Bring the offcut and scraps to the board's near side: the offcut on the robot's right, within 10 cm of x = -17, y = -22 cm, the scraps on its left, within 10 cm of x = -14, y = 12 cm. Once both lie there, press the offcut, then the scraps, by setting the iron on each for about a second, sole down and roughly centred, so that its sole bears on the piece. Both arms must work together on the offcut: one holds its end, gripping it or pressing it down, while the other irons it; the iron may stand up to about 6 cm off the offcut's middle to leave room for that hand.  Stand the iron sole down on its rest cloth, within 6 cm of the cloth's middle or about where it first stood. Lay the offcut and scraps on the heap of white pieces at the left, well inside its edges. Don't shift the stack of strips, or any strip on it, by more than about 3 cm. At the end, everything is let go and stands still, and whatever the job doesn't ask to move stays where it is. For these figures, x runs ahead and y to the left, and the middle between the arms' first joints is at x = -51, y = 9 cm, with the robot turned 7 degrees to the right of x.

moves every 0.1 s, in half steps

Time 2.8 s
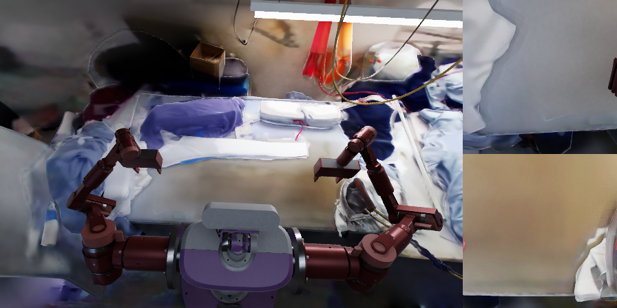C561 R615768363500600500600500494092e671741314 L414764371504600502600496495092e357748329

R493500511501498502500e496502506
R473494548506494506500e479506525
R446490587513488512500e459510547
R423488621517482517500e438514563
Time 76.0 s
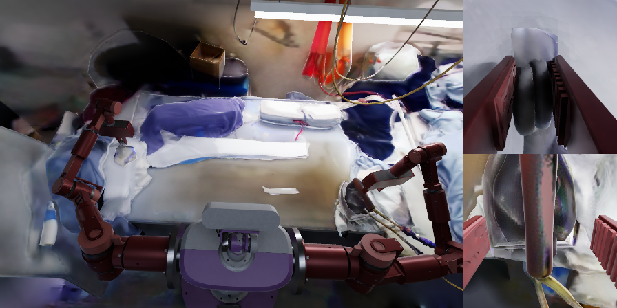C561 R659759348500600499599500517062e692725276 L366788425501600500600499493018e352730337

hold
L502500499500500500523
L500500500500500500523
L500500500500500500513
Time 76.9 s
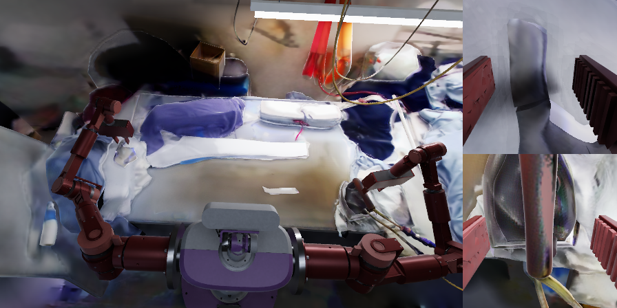C561 R659759348500600499599500517062e692725276 L366783425500600499600500492048e352728338

L512406504500500500505
L525410504
L517448505
L505484502
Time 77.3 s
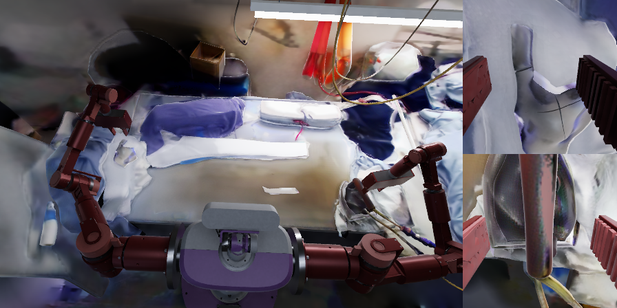C561 R659759348500600499599500517062e692725276 L368768426500600500600500493051e353723342

hold
hold
L520504508502504499500e506502504
L576514528506514498500e527506522
L654526551510528498500e558510543
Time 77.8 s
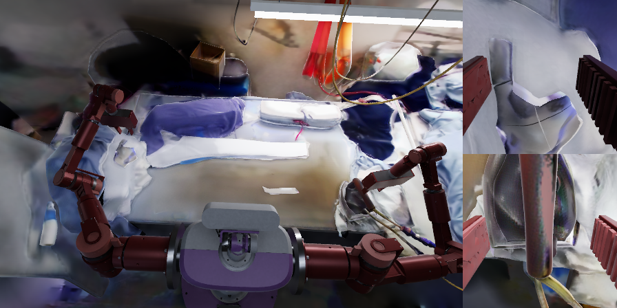C561 R659759348500600499599500517062e692725276 L380770430501600503599499485051e358723345

L732534559514542497500e589512559
L800538547517554494500e618514568
L855536519520562491500e641514566
L719520500512538493500e588508538
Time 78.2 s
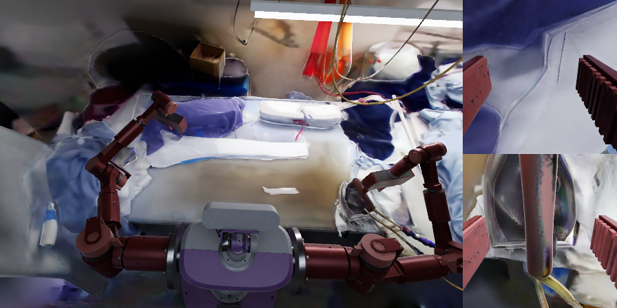C561 R659759348500600499599500517062e692725276 L439778437509599513587499450051e381726357

L735516468512542491500e596506531
L847520424516562486500e648504538
L746510433511544490500e604502524
L729506403510544488500e602500512
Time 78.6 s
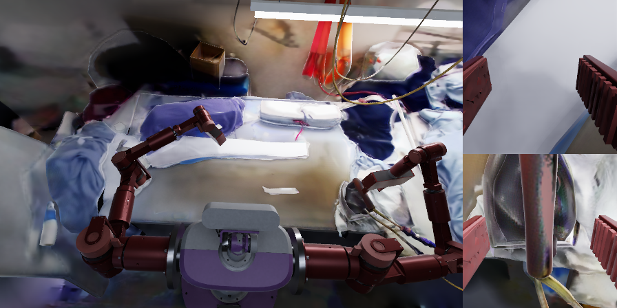C561 R659759348500600499599500517062e692725276 L494781424522596517566499425051e403727363

L809504336513562483500e645498507
L711502371507542489500e603498503
L674498365507538489500e592496495
L716496309509550484500e616494486
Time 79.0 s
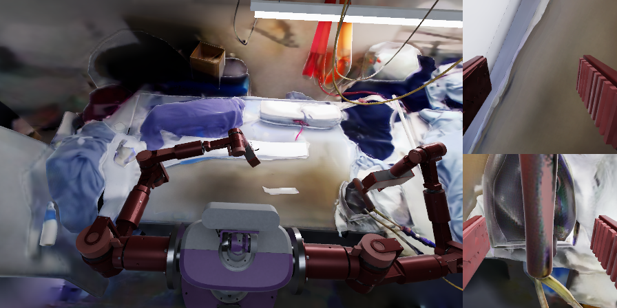C561 R659759348500600499599500517062e692725276 L542780393538592514535499407051e425726363

L707496279505552483500e620492478
L641494326502538487500e588494479
L577496396502522493500e550496486
L528498460501510497500e519498495
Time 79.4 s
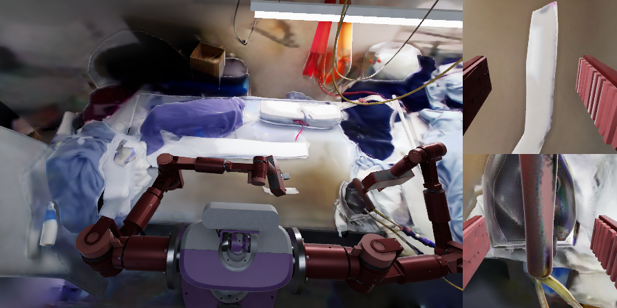C561 R659759348500600499599500517062e692725276 L568780362547588505512499401051e442725359

L505500492
hold
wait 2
L504526501e502512495
L513576500e509534484
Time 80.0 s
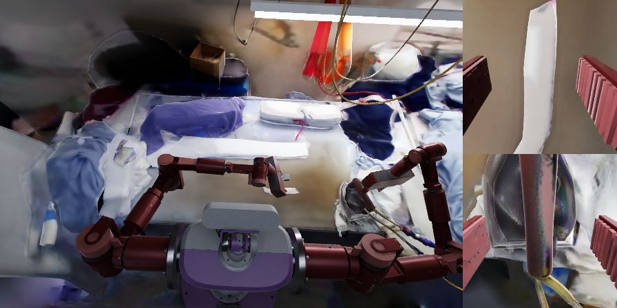C561 R659759348500600499599500517062e692725276 L569784363547588505512499401051e443726359

L514586497500502500500e510538480
L507544495e505520490
L501510497
hold
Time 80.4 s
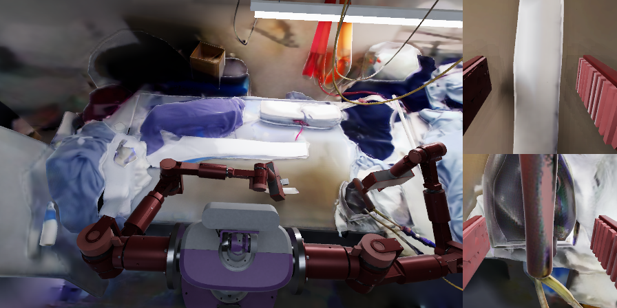C561 R659759348500600499599500517062e692725276 L570794362546588504511499401051e444731356

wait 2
L500502500
L502504499
L502504499
L500504500
L500506500
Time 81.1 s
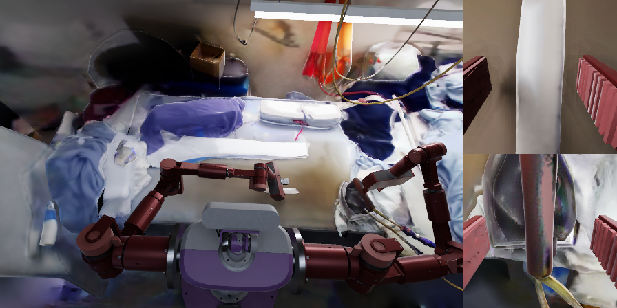C561 R659759348500600499599500517062e692725276 L570794362547588505511499401051e444731356

L500506500e500486506
L500506500e500484506
L499504503
L500504500
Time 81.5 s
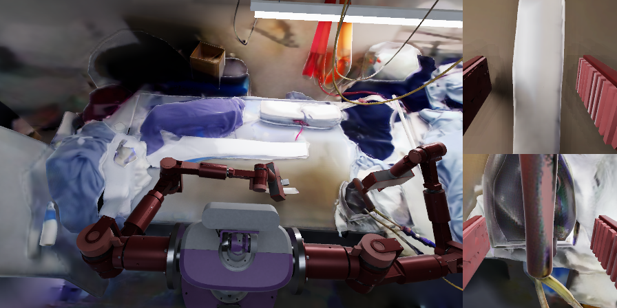C561 R659759348500600499599500517062e692725276 L571795362547588504510500401051e444729357

L499504498
L499506498
L500506500
L500504500
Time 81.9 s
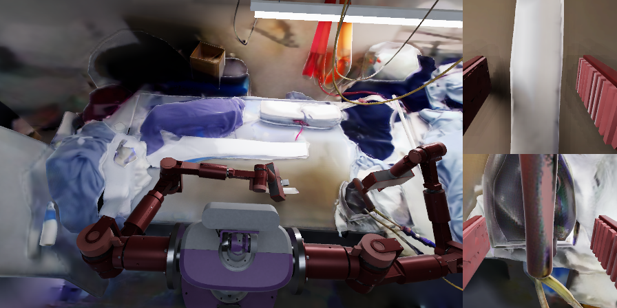C561 R659759348500600499599500517062e692725276 L571795362547588504510499401051e444729357

L500506500e501488504
L500506500e502488506
L500500500
L500500500
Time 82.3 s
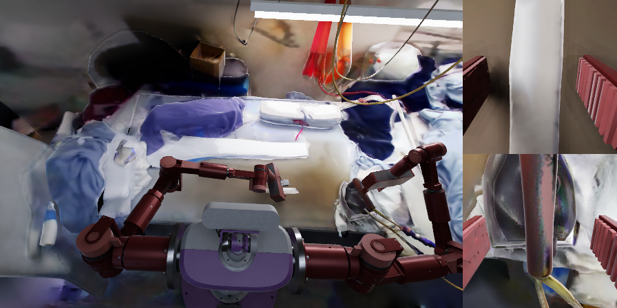C561 R659759348500600499599500517062e692725276 L571796362547588504511499401051e444728358

hold
hold
L500500500500500500460
L500502500500500500460
L500502500500500500469
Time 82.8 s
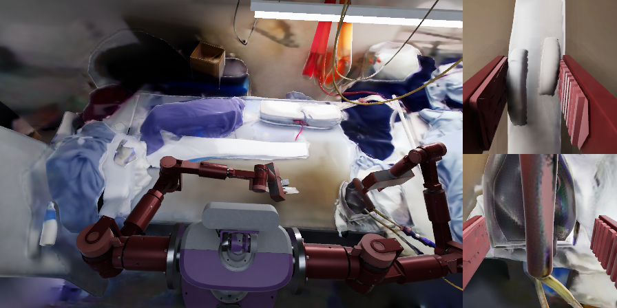C561 R659759348500600499599500517062e692725276 L571796362547588505511500401027e444728358

L500500500500500500473
L500500500500500500473
L499502498500500500473
L489458498
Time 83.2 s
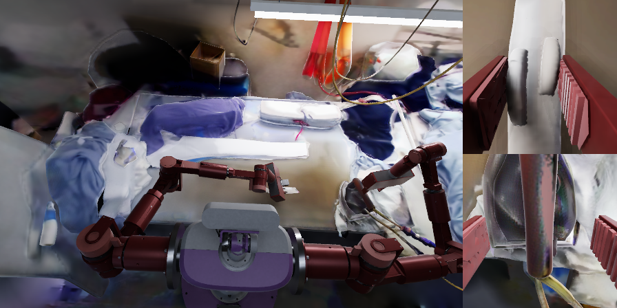C561 R659759348500600499599500517062e692725276 L570795361547588504510500401027e443727358

L476412498
L471394502
L471396502
L484438502
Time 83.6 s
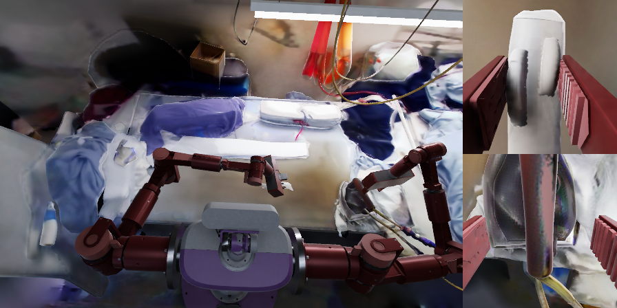C561 R659759348500600499599500517062e692725276 L565775361547588504510500401027e439719362

L496482501
hold
hold
hold
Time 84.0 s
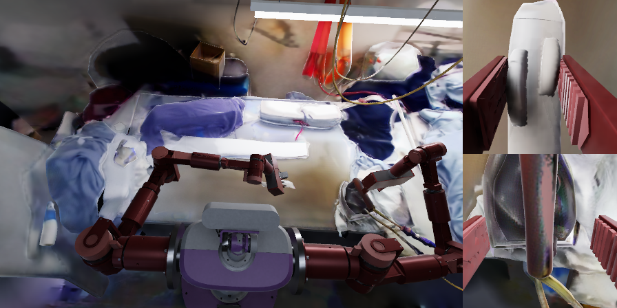C561 R659759348500600499599500517062e692725276 L565774361547588505510500401027e439718363

hold
hold
hold
L493500505497498499490e492504501
L470496522493492498490e469518503
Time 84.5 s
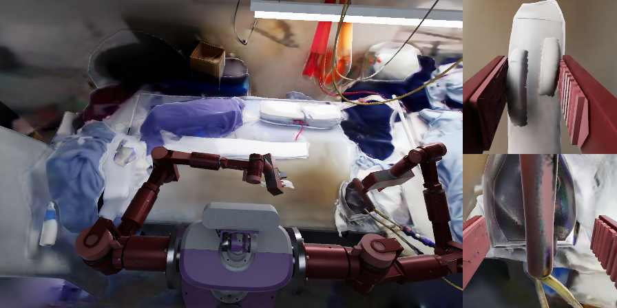C561 R659759348500600499599500517062e692725276 L563774363547588504512498401027e436720363

L436490542486482497490e437534503
L400490559482474496490e405550502
L363492575477468495490e378564493
L327498586475460496490e353572476
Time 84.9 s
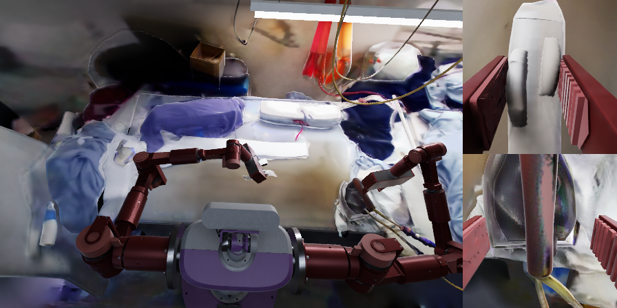C561 R659759348500600499599500517062e692725276 L539772376549587501531484406027e415730361

L290504589476454498490e336576457
L255510582478452499490e323572434
L226516567480448503490e315562411
L203518543484446508490e318546389
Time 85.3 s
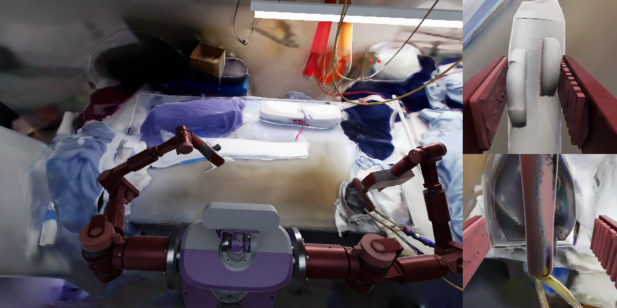C561 R659759348500600499599500517062e692725276 L486773391547588506563471427027e379743346

L192514518488446513490e326528371
L192506488490446520490e339508360
L206492462494450524490e357486358
L229478445497456527490e377468359
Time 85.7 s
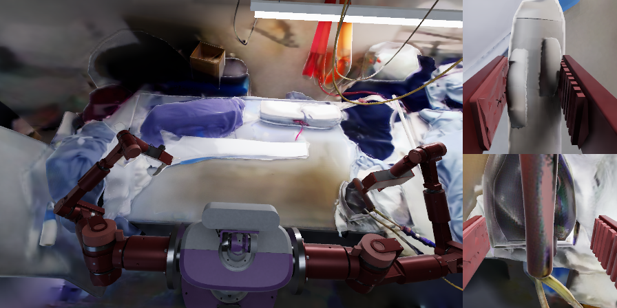C561 R659759348500600499599500517062e692725276 L423773388530594515588479458027e347744319

L261468433499460528490e399456373
L302460429499466528490e421452388
L345458435501474525490e442452410
L391464450500482519490e459460434
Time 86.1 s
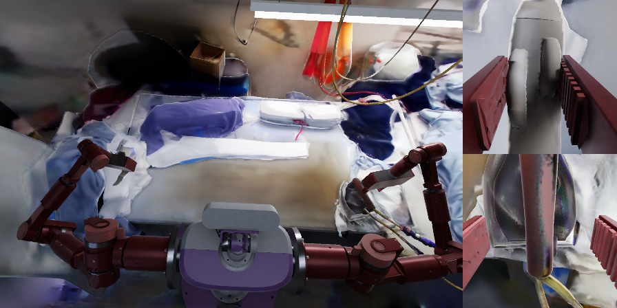C561 R659759348500600499599500517062e692725276 L385764374508598520598496479027e331735298

L438478469500490511490e478476461
L477492489e492492484
L495500498
hold
